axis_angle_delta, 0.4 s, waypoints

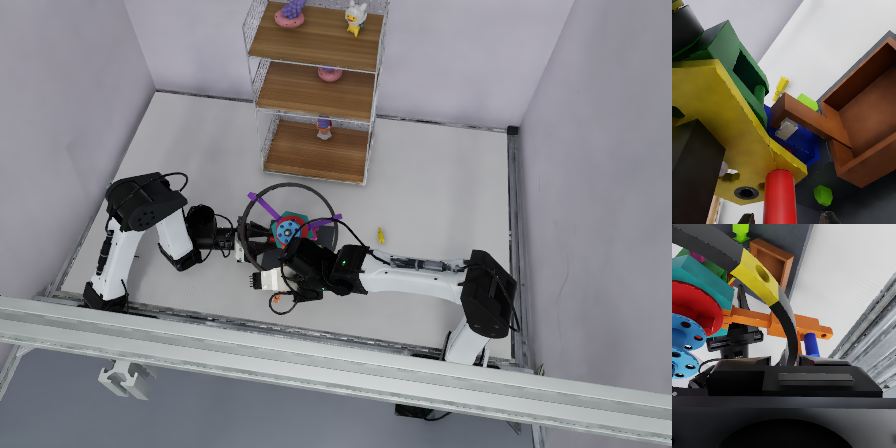R 114 -8 169, 31 55 -78, -84 -23 -49, 23. L 261 67 59, 21 -97 -14, -59 -1 -81, 29. Camera -390 -180 1202, 53 7 -84, 15 -99 1

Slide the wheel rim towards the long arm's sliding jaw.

right position: 0.3 -0.4 0.2; rotation: -0.55 -0.61 -0.56 1.0
left position: 0.0 0.2 0.2; rotation: -0.65 -0.70 -0.29 0.3; gripper: 3.0
